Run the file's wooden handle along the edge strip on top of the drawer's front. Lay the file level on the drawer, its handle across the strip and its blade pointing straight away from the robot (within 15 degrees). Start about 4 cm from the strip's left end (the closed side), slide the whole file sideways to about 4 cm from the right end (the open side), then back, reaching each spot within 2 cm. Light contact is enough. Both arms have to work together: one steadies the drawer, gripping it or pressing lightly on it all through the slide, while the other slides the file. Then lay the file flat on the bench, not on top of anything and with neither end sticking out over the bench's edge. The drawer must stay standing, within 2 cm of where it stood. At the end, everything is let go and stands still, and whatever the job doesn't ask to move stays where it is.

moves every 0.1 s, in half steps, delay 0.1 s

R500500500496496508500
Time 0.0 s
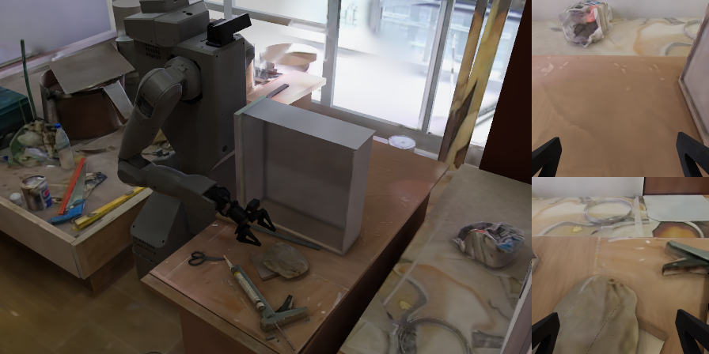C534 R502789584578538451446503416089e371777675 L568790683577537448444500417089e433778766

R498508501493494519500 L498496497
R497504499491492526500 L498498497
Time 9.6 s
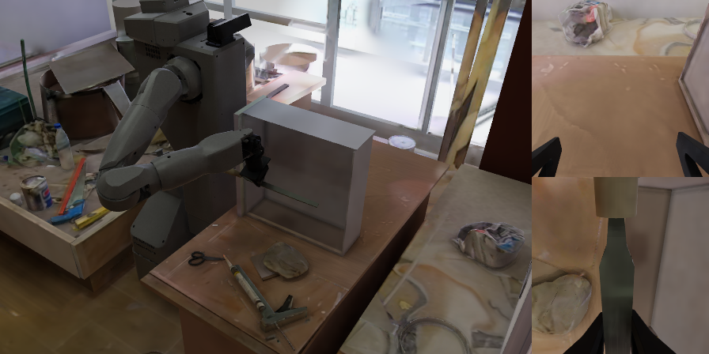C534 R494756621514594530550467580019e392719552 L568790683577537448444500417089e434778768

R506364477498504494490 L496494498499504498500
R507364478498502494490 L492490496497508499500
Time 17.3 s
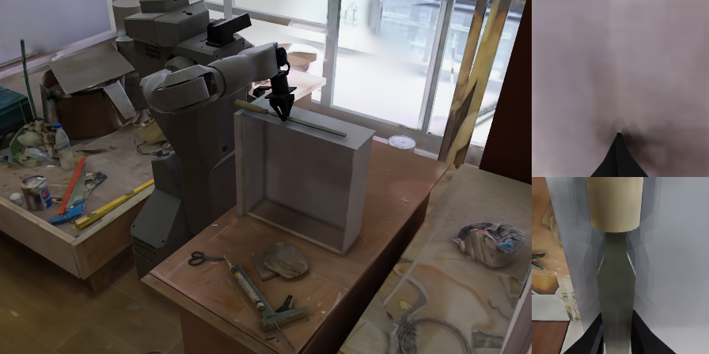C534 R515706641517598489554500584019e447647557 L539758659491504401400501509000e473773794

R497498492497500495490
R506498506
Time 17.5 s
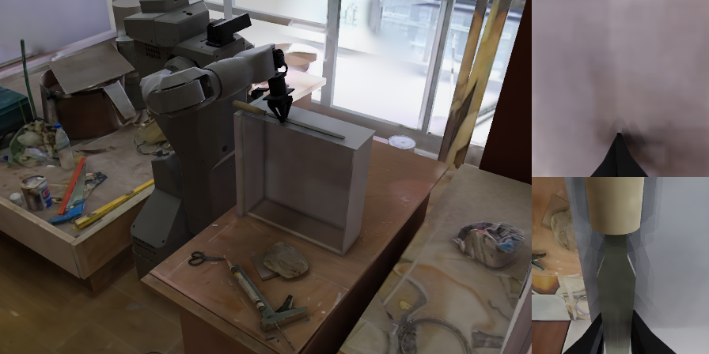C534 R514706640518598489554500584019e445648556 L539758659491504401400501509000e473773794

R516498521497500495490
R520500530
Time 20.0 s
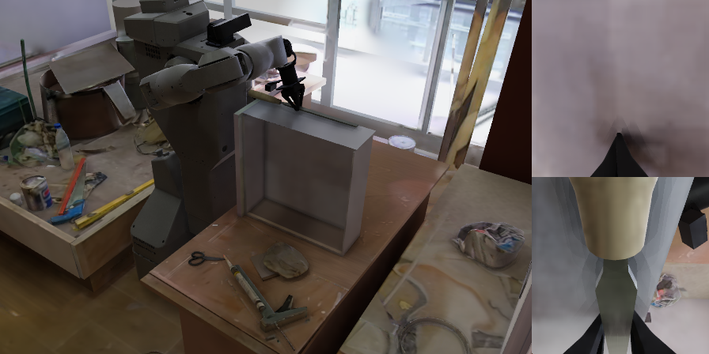C534 R528704661530593480554501584019e469639573 L539758659491504401400501509000e473773794

R453440416508502494490 L500500514
R439456387517502489490e337528399 L502500532500500500514
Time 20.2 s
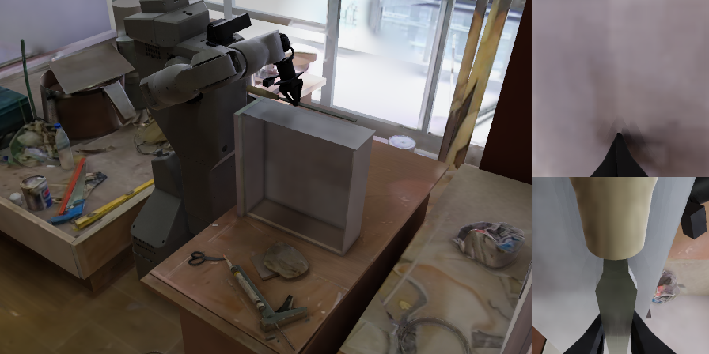C534 R526699657531593481554499584019e463638569 L539758659491504401400500509000e473773795

R427462373524502486490e298556387 L502500547500500500506
R417464361528502481490e263582386 L503502555502500499540
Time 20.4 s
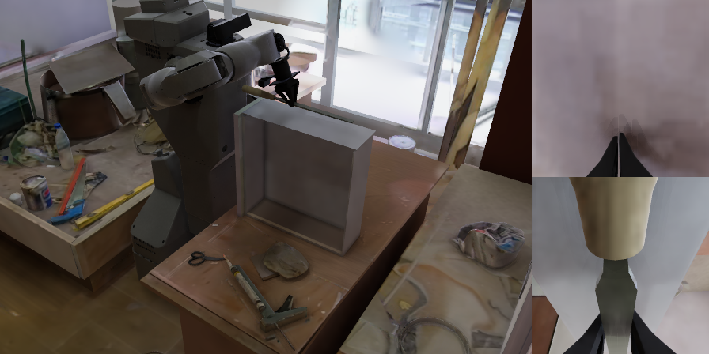C534 R522696650532593484555496584019e454639563 L539757662491504400400500509005e472772796

R403460343533502478490e225608390 L501502559503500501536
R390468323530502480490e199626402 L500502555501500502540
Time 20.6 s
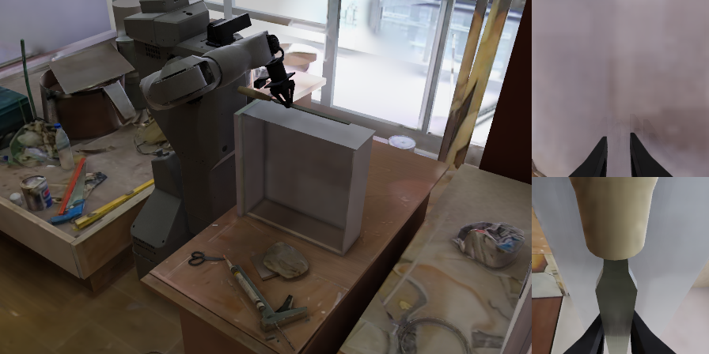C534 R518694645535593487554491584019e445642558 L540757668491504400400500509027e470770800

R378474302528502484490e176642418 L500504550500500500540
R375514297523502487490e174662433 L499504539500500500540
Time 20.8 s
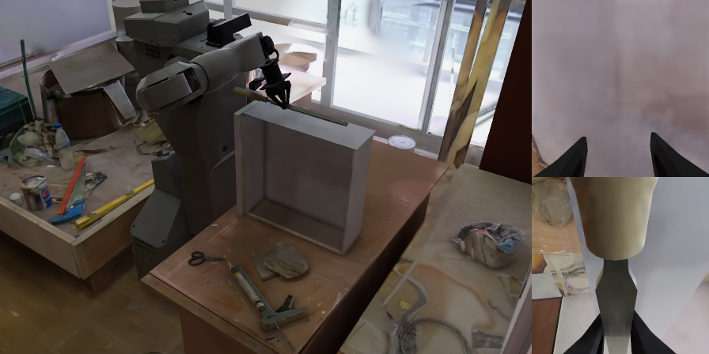C534 R515693639537592491554487583019e435646554 L541757673492504400400500508057e468767803

R371552295518502488490e172678451 L498504530500502500525
R389604319517502489490e210686462 L498500516500502500509
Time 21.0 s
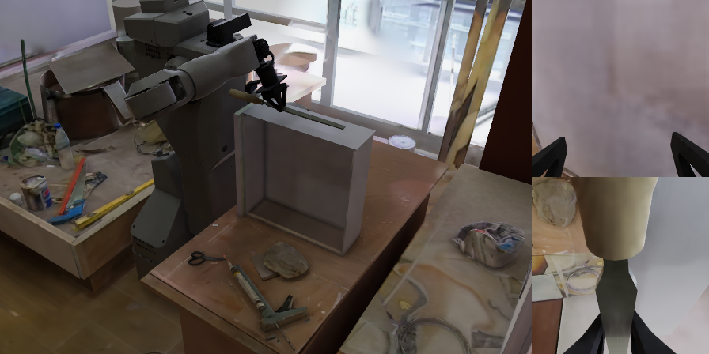C534 R512692632538592493553484583019e425650550 L540757677492504400400500508084e466766805

R405652347513502491490e249688473 L500500507
R421696377511502495490e295688480
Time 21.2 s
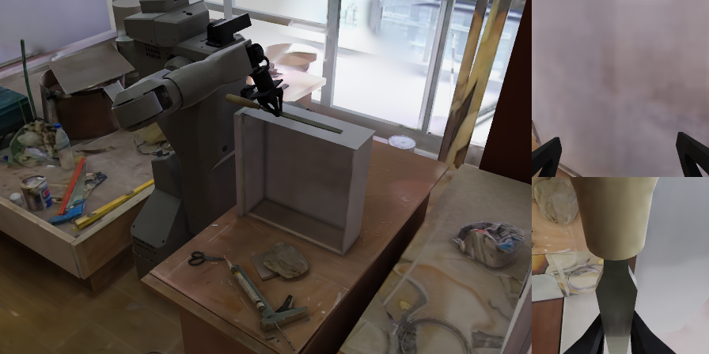C534 R510694625541591495553481583019e416656547 L540757678491504400400500509089e466765806

R437728410509502499490e342682487
R451750441505500504490e395672493
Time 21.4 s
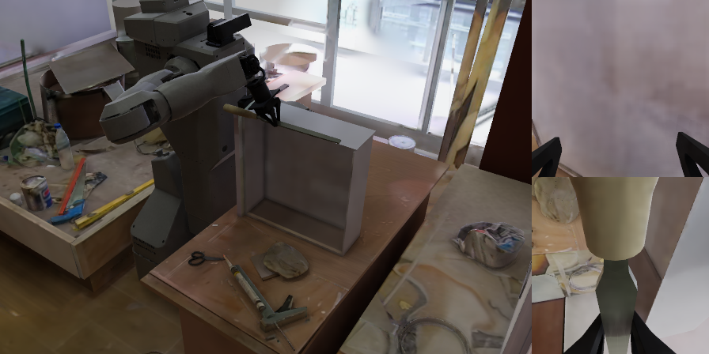C534 R508701618543590496553478582019e408664545 L540757678491504400400500509089e466765806

R466758467500498507490e441662498
R478766488495494511490e484660501
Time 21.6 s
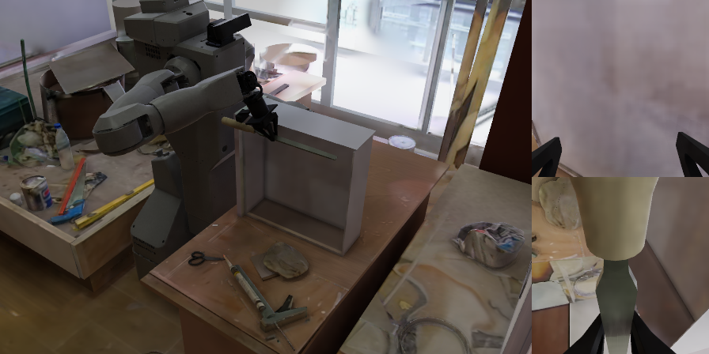C534 R506711615543590496554478581019e403672545 L540757678491504400400500509089e466765806

R486778500490492514490e512666504
R492792510485490517490e537674509
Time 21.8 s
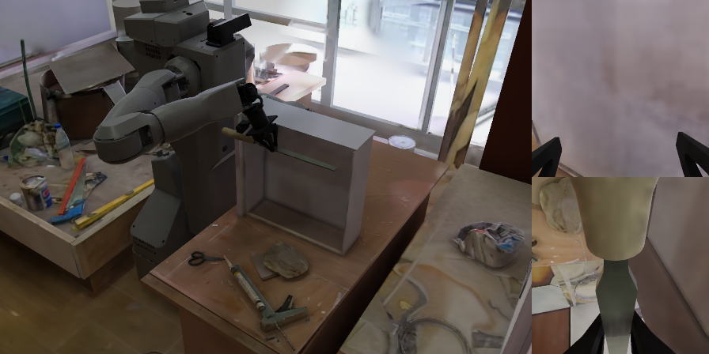C534 R507721613542591496554479582019e402678544 L540757678491504400400500509089e466765806

R496804519483488521490e554686517
R501816531481486522490e569700524
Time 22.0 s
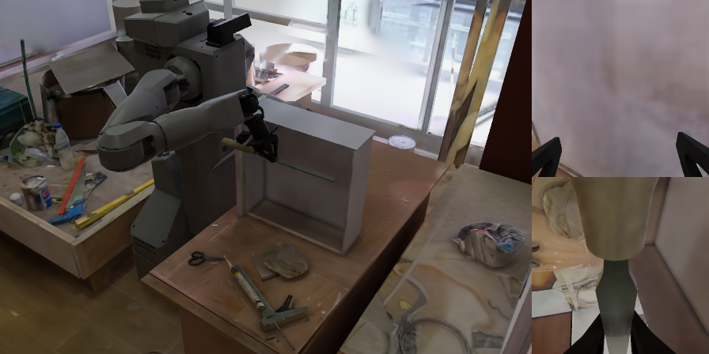C534 R506730612540591494553482583019e403684544 L540757678491504400400500509089e466765806

R506826534478486522490e575712534
R507838539477486523490e573724545
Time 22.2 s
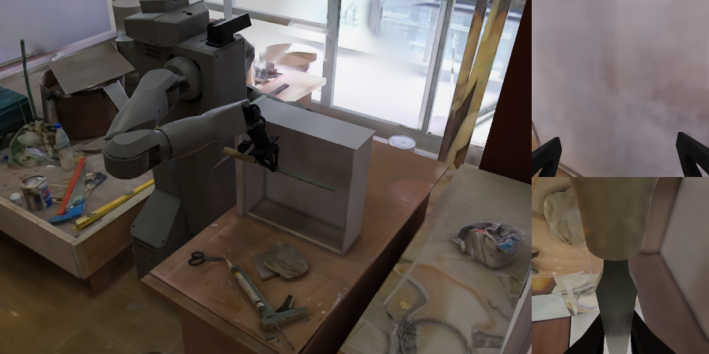C534 R507740613539592492552485584019e405690544 L540757678491504400400500509089e466765806

R508850545477486523490e572734558
R510864548480486521490e564742568
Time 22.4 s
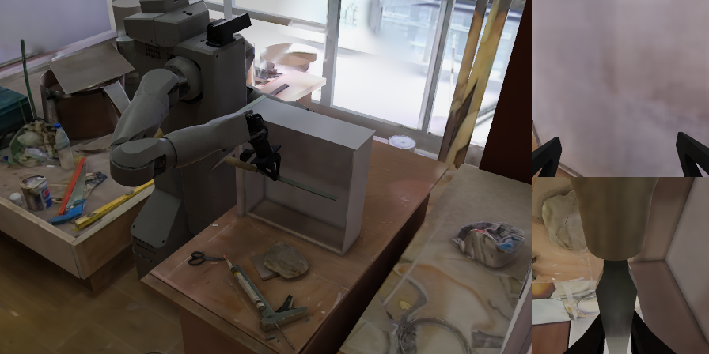C534 R509749613537592490552488585019e408696545 L540757678491504400400500509089e466765806

R514876553483488518490e555748579
R509884554485488517490e544746588
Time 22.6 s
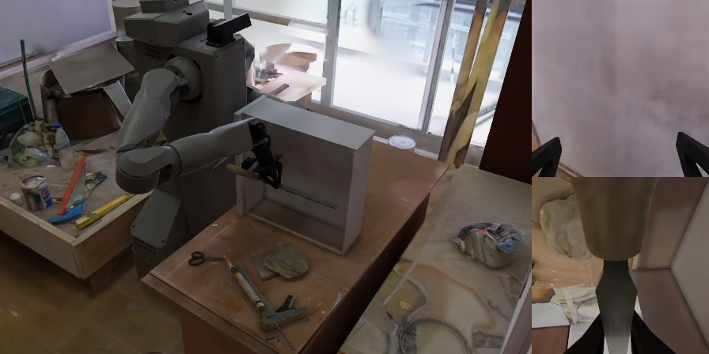C534 R510758613536593489551491585019e410702546 L540757678491504400400500509089e466765806

R506890556487490516490e534742595
R500882555488490515490e527730598
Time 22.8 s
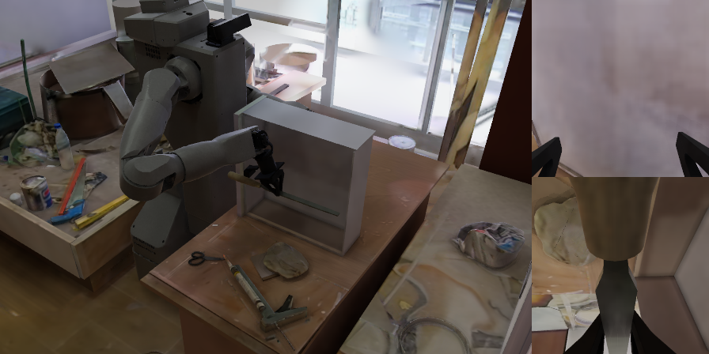C534 R511766613535593488551492586019e411709548 L540757678491504400400500509089e466765806

R495870554490492514490e519718598
R492848553492492513490e513698595
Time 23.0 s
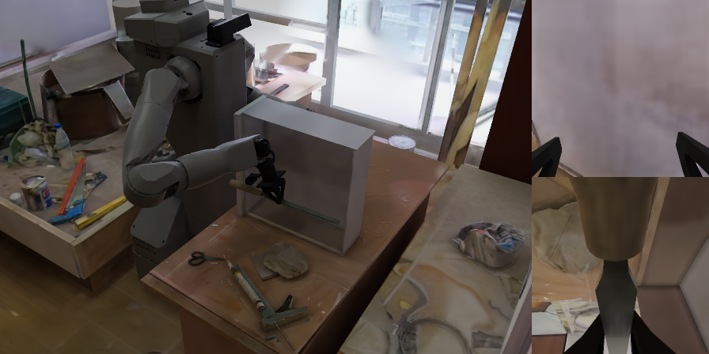C534 R513775613534593486550495586019e412716550 L540757678491504400400500509089e466765806

R487820552493494512490e508678591
R481780551495494511490e504654582
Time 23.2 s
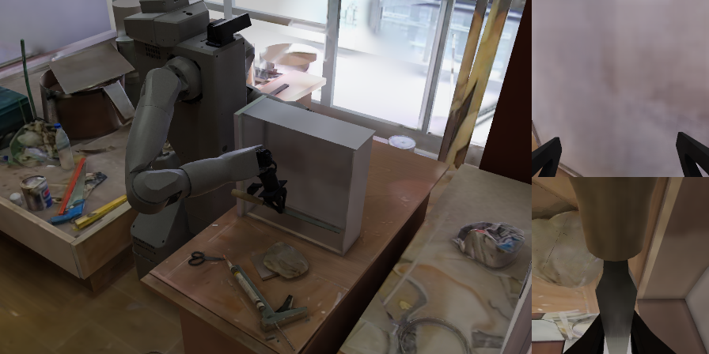C534 R514787613533593485550496587019e413723553 L540757678491504400400500509089e466765806

R474734548497494509490e497626572
R473678542498494508490e493596558
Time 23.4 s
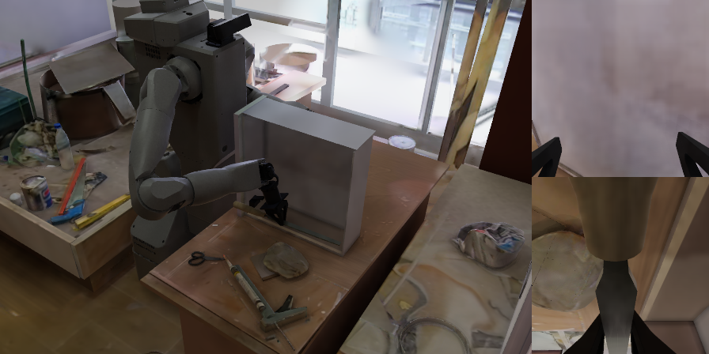C534 R515802614532593483550499587019e414732557 L540757678491504400400500509089e466765806

R476620535502496506490e492568542
R481562525503498505490e492538524
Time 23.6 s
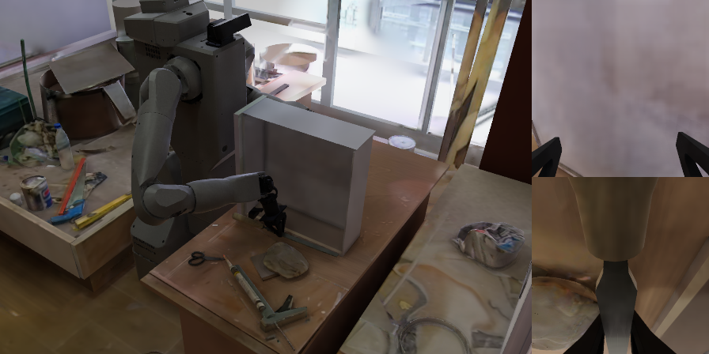C534 R513817617531594483549500587019e413739561 L540757678491504400400500509089e466765806

R496514512
R506500501
